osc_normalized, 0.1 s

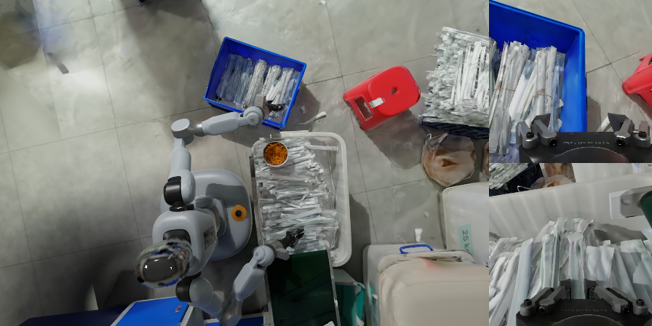R 539 -120 406, 77 18 -62, 4 -97 -22, 17. L 505 600 378, 52 32 -79, 83 -40 39, 78. Camera 343 285 2004, -4 0 -100, 99 -14 -4

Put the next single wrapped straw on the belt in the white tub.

[-0.001, 0.000, 0.005, -0.001, 0.009, 0.003, 0.07, 0.000, 0.000, 0.000, 0.000, 0.000, 0.000, -0.53]
